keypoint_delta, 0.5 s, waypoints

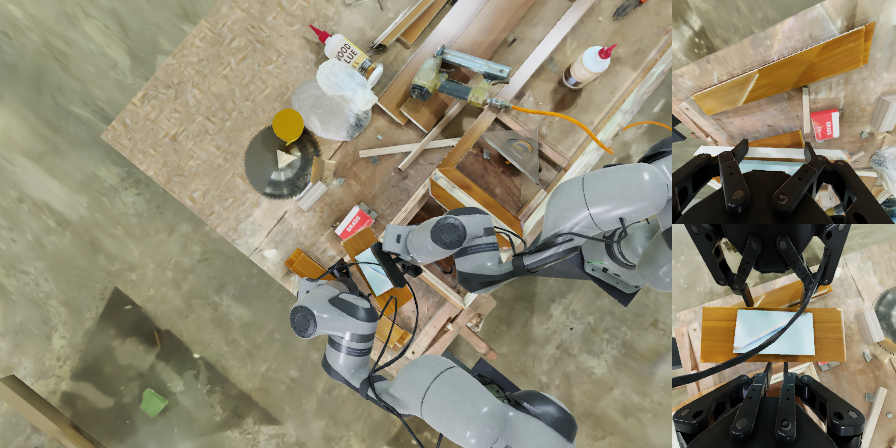R 152 1334 8, -22 97 -13, -52 -1 85, 22. L 60 1350 -52, 36 91 22, -52 1 85, 88. Camera 1494, 0 100 7, 100 0 0

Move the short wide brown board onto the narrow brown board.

R423536449518498487495498481 L468537426462498509511500537
